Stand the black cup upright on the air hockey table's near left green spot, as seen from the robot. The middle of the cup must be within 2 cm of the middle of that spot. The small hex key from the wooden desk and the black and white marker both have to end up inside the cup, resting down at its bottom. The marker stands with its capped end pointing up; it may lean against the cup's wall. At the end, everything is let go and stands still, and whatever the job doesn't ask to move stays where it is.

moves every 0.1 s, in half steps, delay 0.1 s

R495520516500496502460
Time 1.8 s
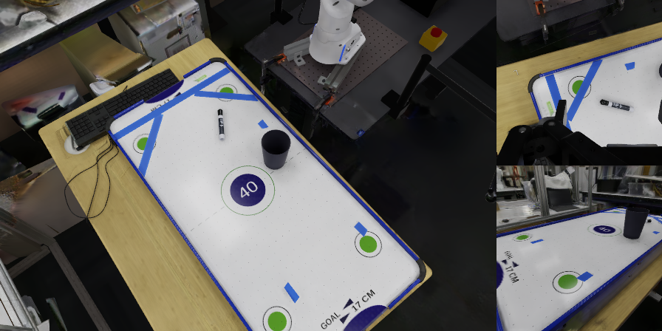C563 R480680472529596494536484408088e572612518

R492542532500492502460
R483582563500482506460
R474614587503474512465
R473642605501464516474
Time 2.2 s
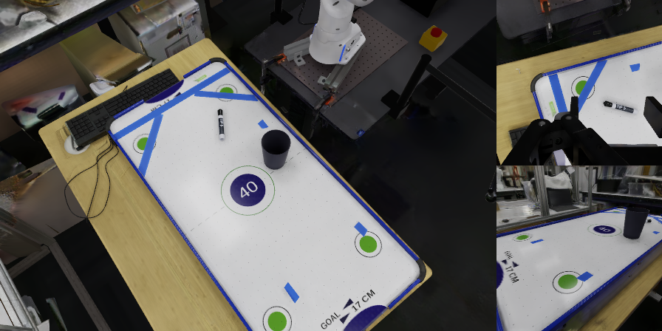C563 R477687478527596496541484410056e572613519

R476656611501456518484
R481660609499450520493
R485660603497446522500
R489662595495444524500
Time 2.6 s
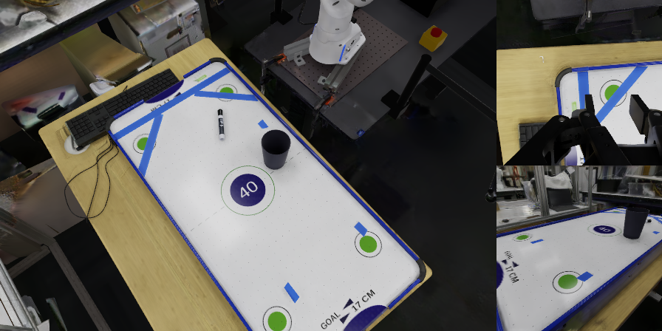C563 R472708492521598501558488419040e572613520

R490662589495444524500
R490666581493444522500
R490670575493446520500
R487674569495452518500
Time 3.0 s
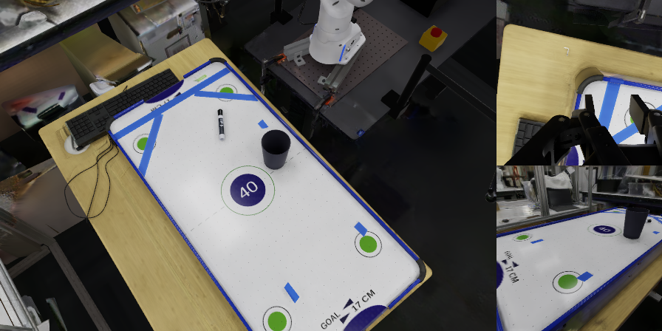C563 R470736506508600501580494440040e567613520

R487678565497456516500
R487682553499466512500
R486688543498476508500
R484684539502484504500
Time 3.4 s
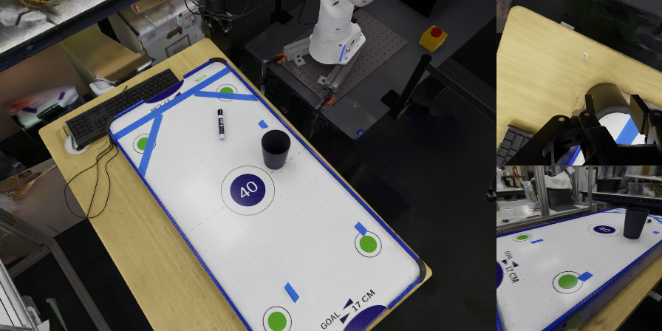C563 R469758513502600497589497454040e555614514

R482682539508490502500e303588366
R482666533510492501500e323596397
R483652527510494499500
R485616521506494500500
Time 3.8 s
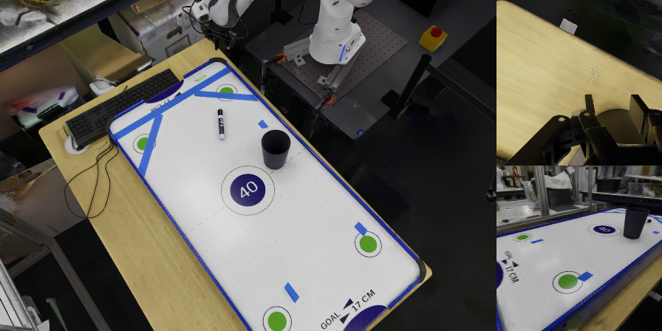C563 R469781516500600498591499457040e532622498

R483584515
R481544511
R480518507
R484502505
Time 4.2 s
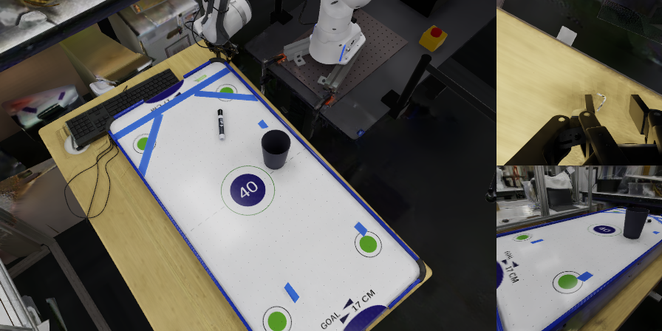C563 R469795518502600500591498459040e518632494

R488494503
R490494503
R492494502
R494496502
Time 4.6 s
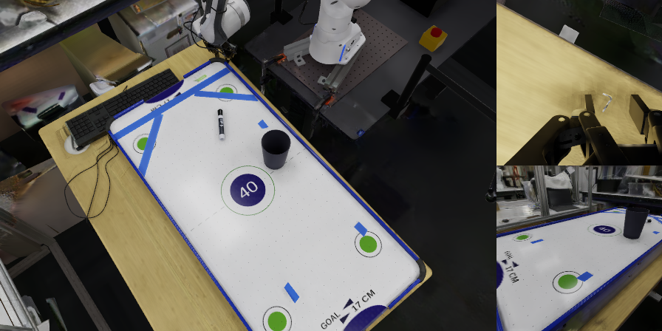C563 R467795518501600500591499459040e517633495

R498496502
R500496500
R500496498
R500496498
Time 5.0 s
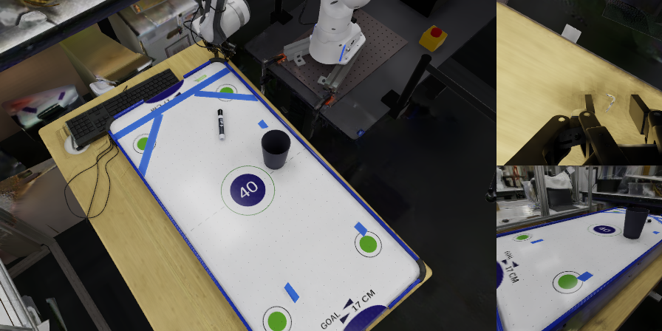C563 R467795518500600500591500460040e517633495

R500496498
R500496498
R500496498
R502496498
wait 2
R504500500
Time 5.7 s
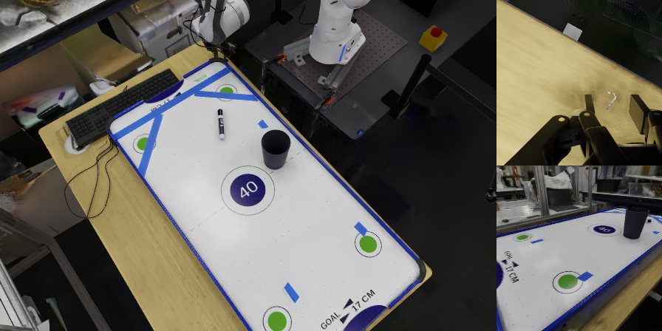C563 R466795518500600500591500460040e517633495

R506500500
R508508500500504498489
R510514499500508498489
R508516500500508498487
R504518500502506498500
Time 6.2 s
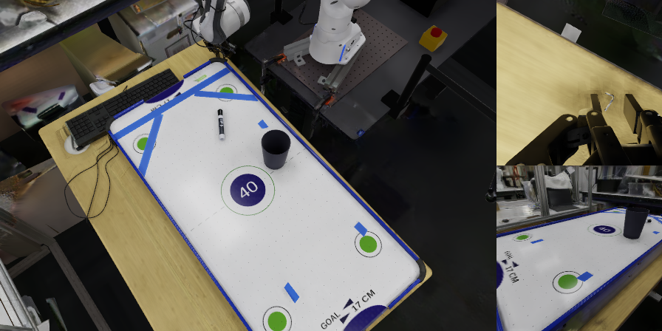C563 R467795518500600499591500458028e517633495

R502520504
R500522504
R500524506
R498524506
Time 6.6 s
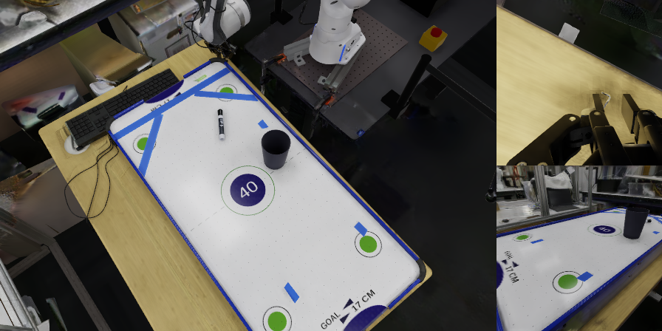C563 R468796517500600499590499457024e517633495

R496524508
R494526508
R492526508
R490528508
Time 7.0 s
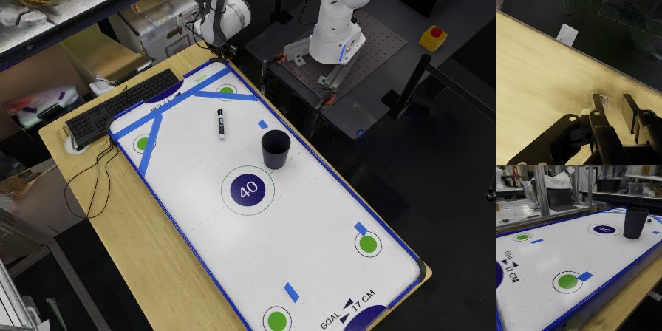C563 R469797517501600499590499456024e516633495

R490528506502500500494
R488528507502500500494
R490526506502500500489
R494524506502500500495
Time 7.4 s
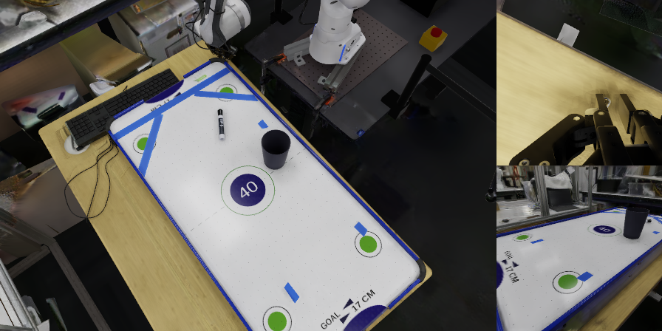C563 R468797517500600499590500456017e516634496

R494522506502500498483
R496520506502500498488
R496518506502500498489
R498518506
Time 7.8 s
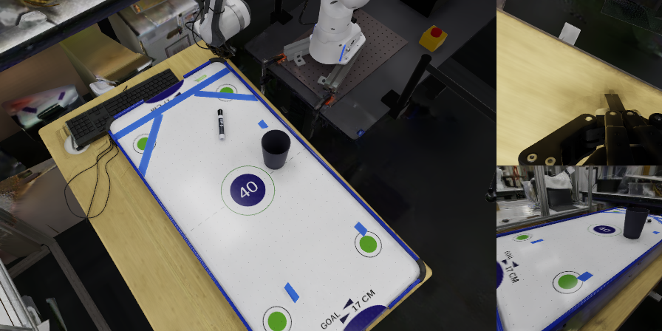C563 R468797517499600499590500456000e516634496

R498508506
R498498506
R498478506
R498458504
R500444498
R506438492
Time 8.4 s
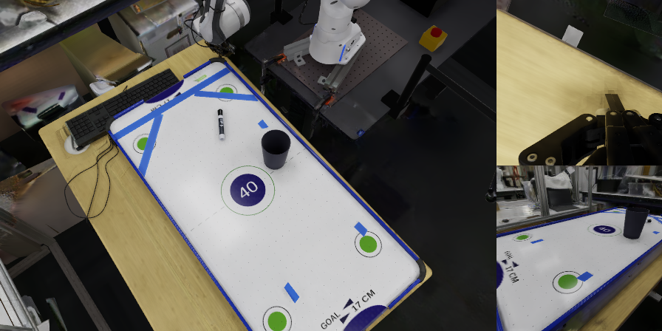C563 R466794519499600501590501457000e518632495

R509454490
R512470491
R512486493
R510496497
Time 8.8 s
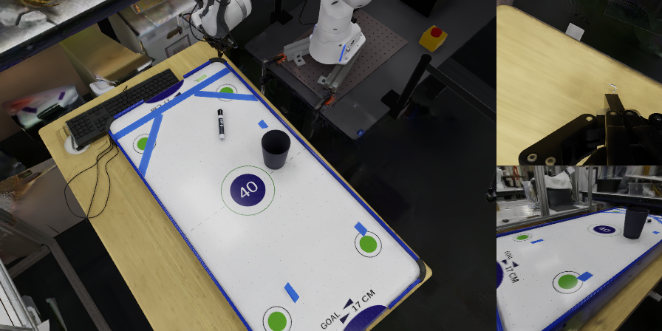C563 R467788518498600500590501457000e523628495

R508500498
R506500498
R504500498
hold
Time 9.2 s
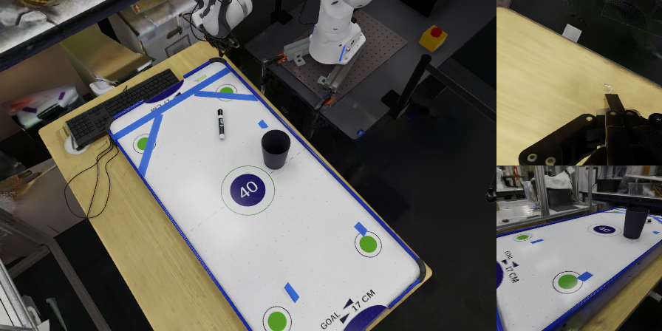C563 R468788518500600500590500456000e524628495

hold
hold
hold
hold
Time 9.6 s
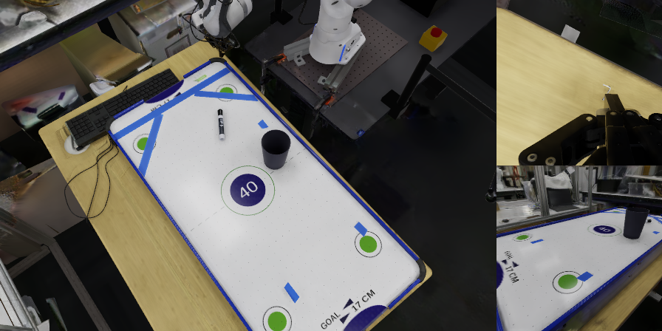C563 R468788518501600500590499456000e524628495

R502510500500500500530
R504522498500502500530
R504534498500502500528
R502546498500502500518
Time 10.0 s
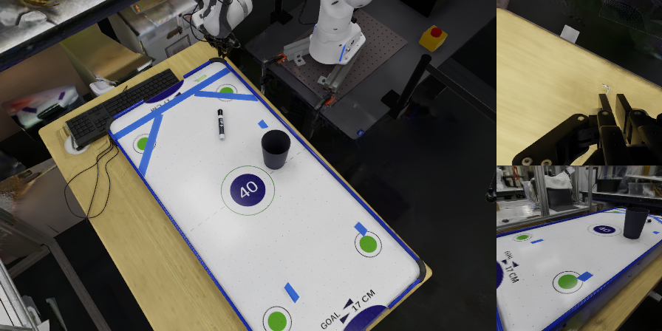C563 R469789517501600499589499455021e523628495

R498552504502500502508
R491552510
R487548513
R485542513
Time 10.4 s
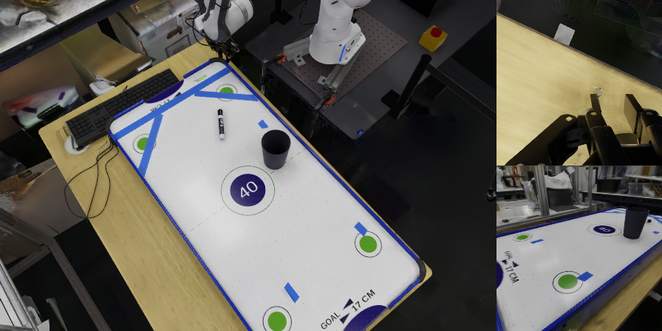C563 R470793516502600498589498454029e521630495

R485536513
R487532513
R487530511
R489528511
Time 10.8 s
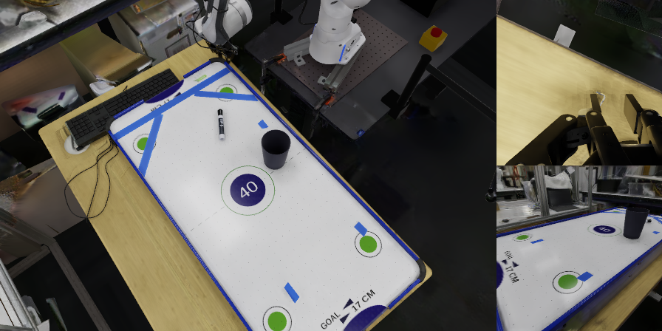C563 R470795516502600499589498454029e518632495

R489526511
R489522511
R489520511
R488520509
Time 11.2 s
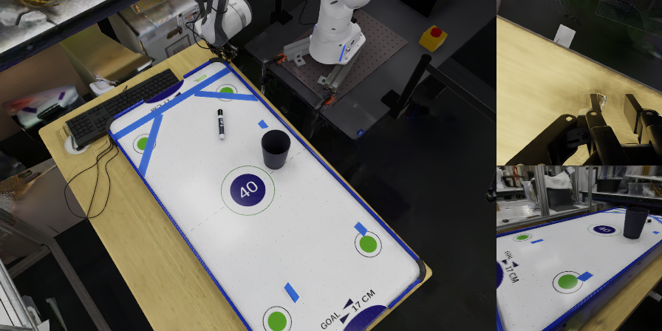C563 R470796516502600499589498454029e517633495

R488520509
R492518508
R494514506
R496508504
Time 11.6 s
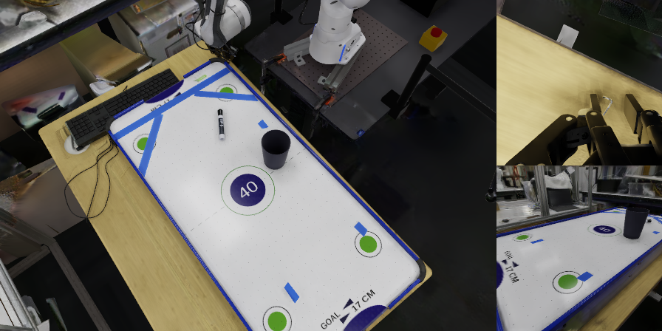C563 R469798517500600499589499455029e516634495

R498508504
R500508502
R500508502
R500508502
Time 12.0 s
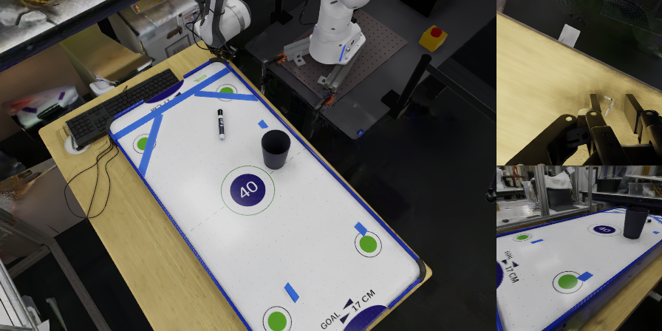C563 R468798517500600500589500455030e515634495

R500508502
R500508502
R500508502
R500508502
R500508502
R500508502
R500508502502500498491
R500508502502500498491
R500508502502500498473
R504504502502500498480
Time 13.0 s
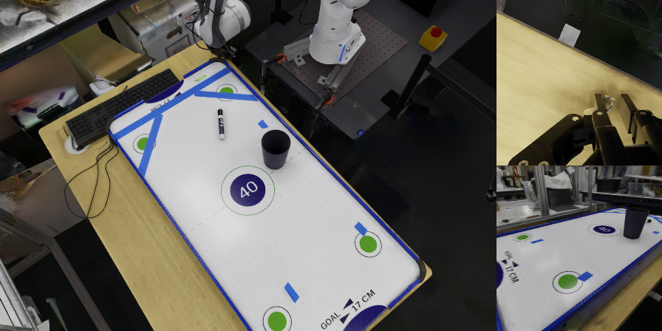C563 R468798517500600499589500455018e515634496

R504504502502500498482
R504504502502500498492
R504504502502500498492
R504504502502500498492
R504504502
R504504502
R504504502
R504504502
R504496502
R504488502
R504468502
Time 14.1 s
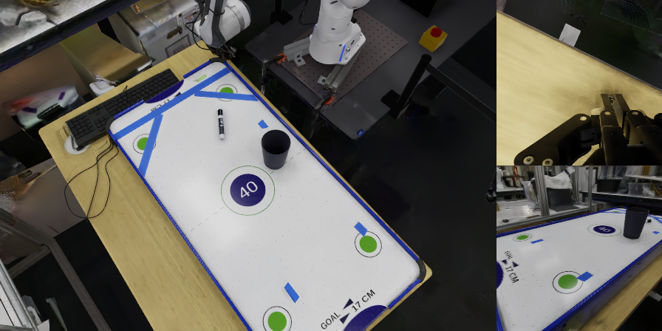C563 R468798517500600500589500455009e516634495

R504448502
R508434494
R513424483496504496492
R521434479494504496492
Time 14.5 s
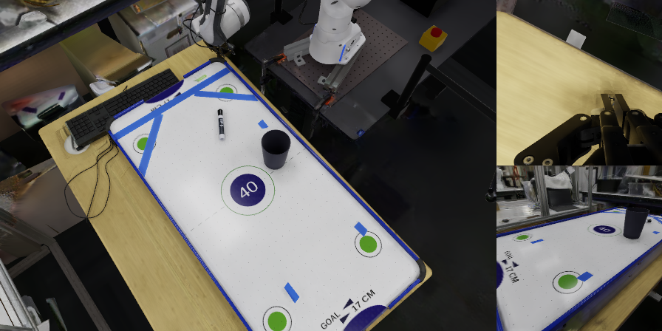C563 R465793520499600503590502457009e518633494

R527448477492504496492
R531464478492504496492
R531472480494504496492
R527476483494504496492
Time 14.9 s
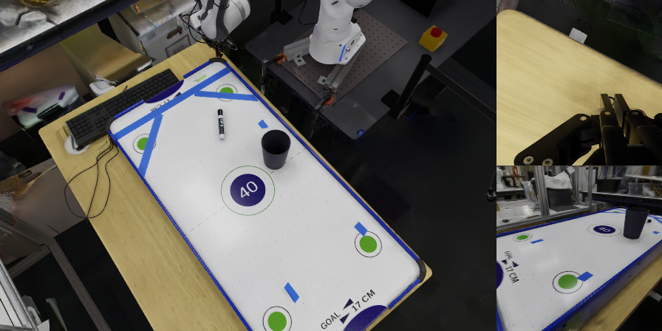C563 R465790520499600503590502456009e522630493

R525476483494504496492
R519476483494502496492
R509478486
R501484490
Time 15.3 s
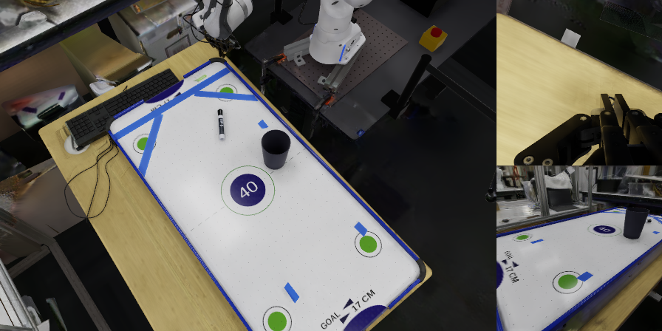C563 R469788518501600501590499456009e524628494

R498492494
hold
R498504502
R496506504
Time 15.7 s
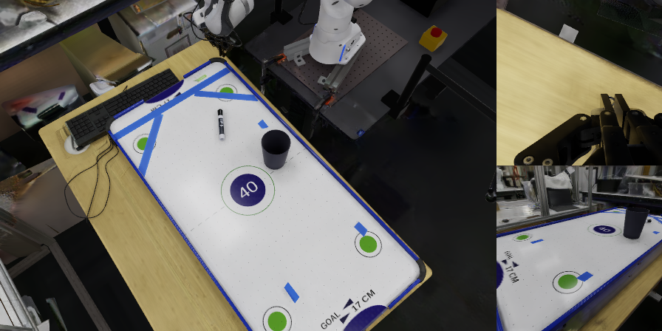C563 R469786517501600499589499455009e526626495

R496506504
R496506504
R496506504
R496506504
R496506504
R496506504
R496504502
R494502502
R496502502
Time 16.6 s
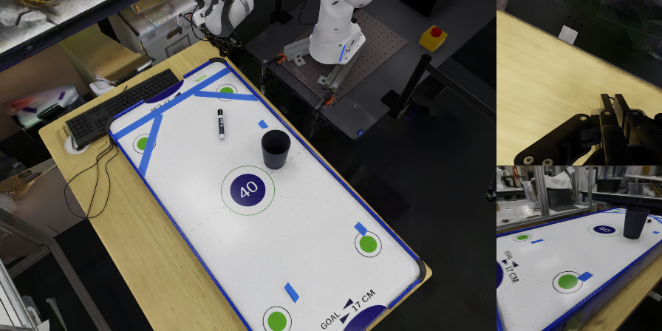C563 R469787517501600500589499455009e526627495

R496500500
hold
hold
hold
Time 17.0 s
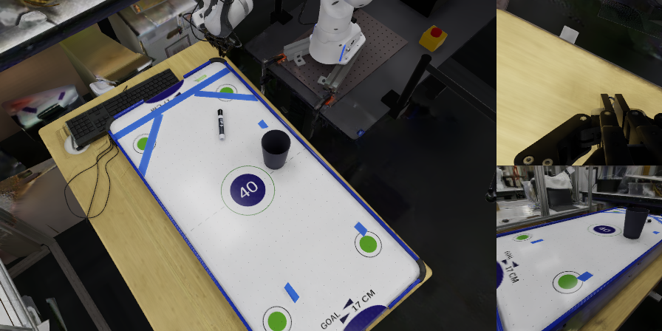C563 R468787517501600500590499455009e526627494

hold
R504474496
R504450492
R516412461
R532380426
R556366381492502502492
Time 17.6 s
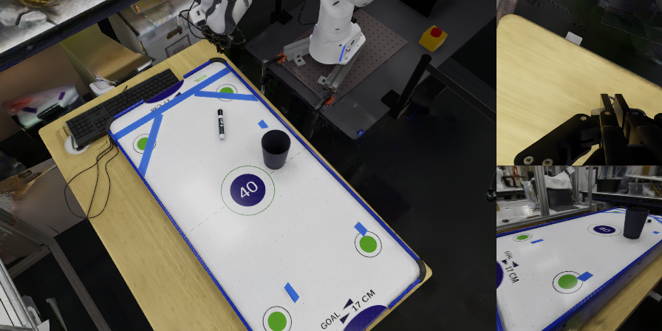C563 R466780518502600506590501456009e533623497

R574366346486502503492
R589378325484502503492e674444661
R593386319482502503492
R589396321484502503492
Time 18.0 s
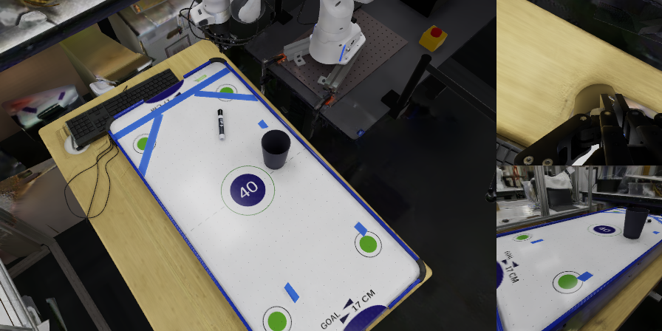C563 R474764497501600505590501456009e551615509

R583408330488500503492
R582420332492500500492
R582430334
R580438336
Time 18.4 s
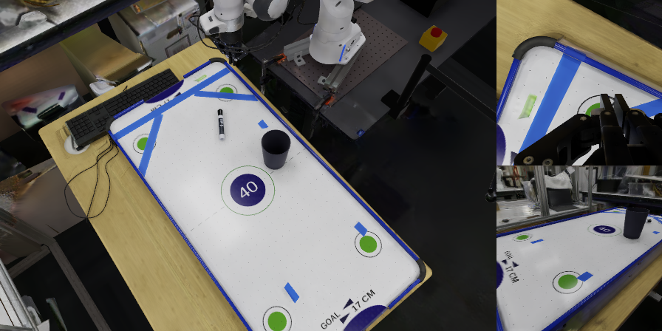C563 R484752471500600501590501456009e563613518

R578444336498498498492
R574446334
R573450330
R573456330
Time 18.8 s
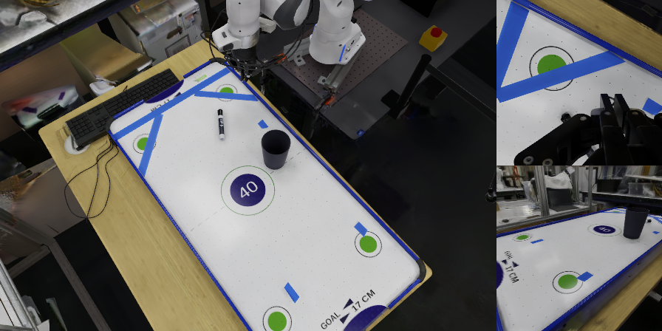C563 R494745450499600501591502458009e565612517

R571466330
R569476330500500496492
R567484328
R566492334502500494492
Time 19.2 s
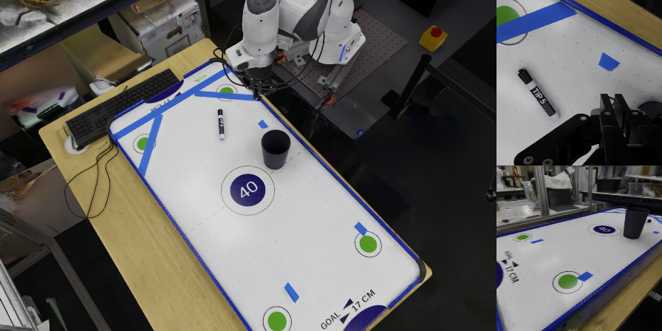C563 R505738422497600499591502458009e564613508

R562498341504500494492
R555506361504500492492
R548514379504500492492
R537522410504502492492
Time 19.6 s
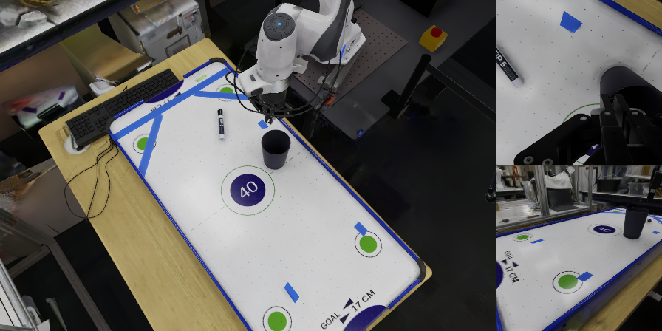C563 R512738402498600499591502459009e561614497

R529528434502502494492
R522522459502502494492
R519514475502502494492
R517506483
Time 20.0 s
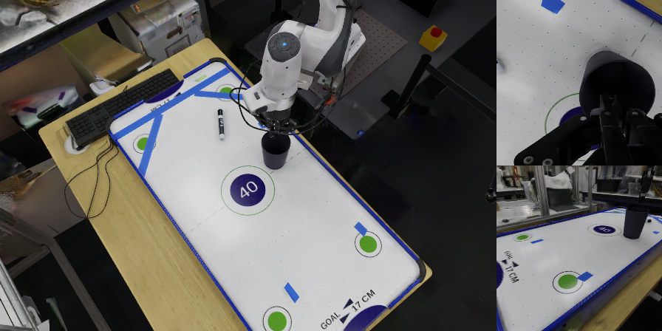C563 R514741395498600500591502458009e559615490

R519502487
R519500489500500494492
R522500491500500494492
R518502493
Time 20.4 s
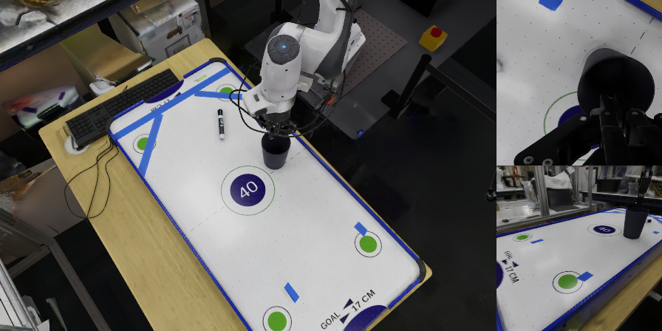C563 R514741394498600500591502458009e559616488

R512502495
R506502498
hold
hold
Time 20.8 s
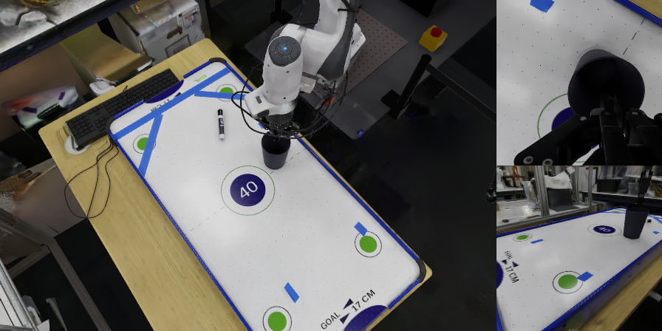C563 R516741393500600500590500457009e559616488

hold
hold
R498518500
R496536496
R496554496
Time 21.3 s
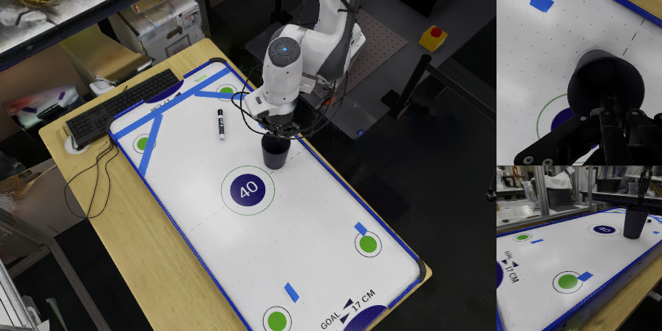C563 R517742394501600501591500458009e558617486

R494568492
R492568492
R494566492
R494554494
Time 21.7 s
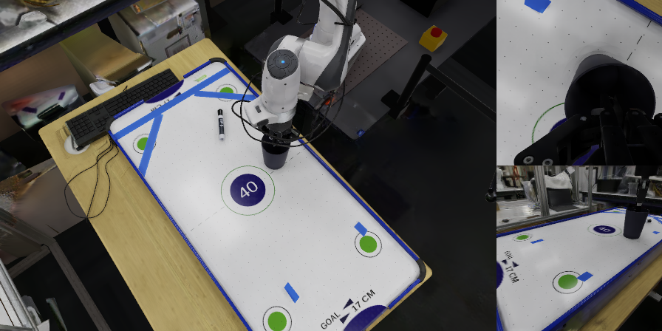C563 R516750393501600502591500458009e557618482

R494544496494500502492
R496532496494500502492
R496526498494500502492
R496516500494500502514
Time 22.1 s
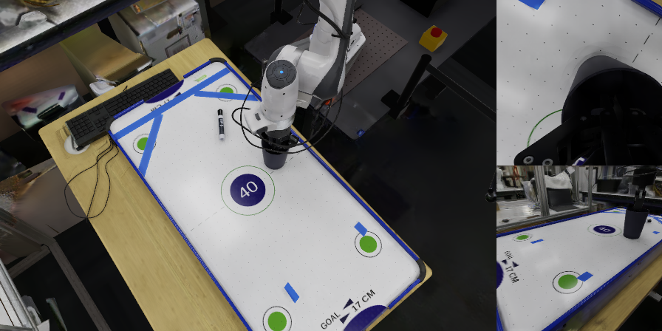C563 R516757393501600503591500458009e556620478

R496510500494500502506
R496506500494500502506
R496502500494500502500
R498504502
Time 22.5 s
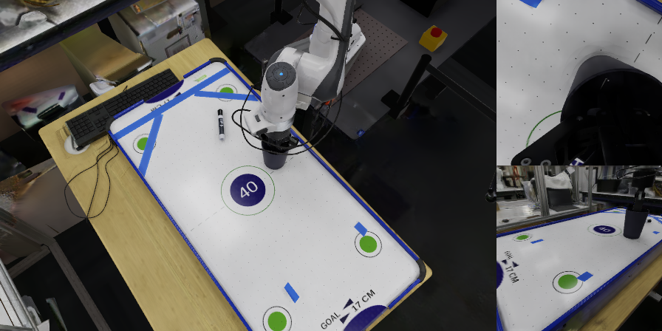C563 R516758392501600502591500458014e555621477

R498504504
R498502506
R500500508
R498496504
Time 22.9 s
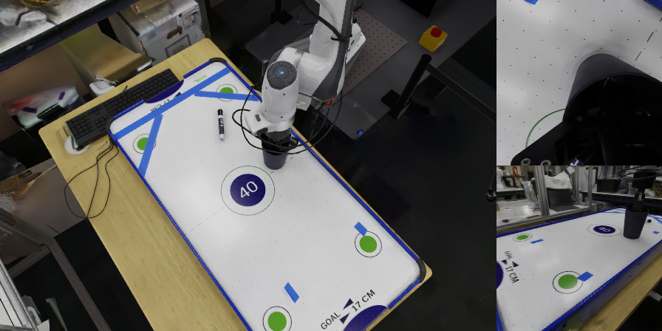C563 R516759392500600500591500458014e555621477

R500496504
R500496504
R500496502
R500496502
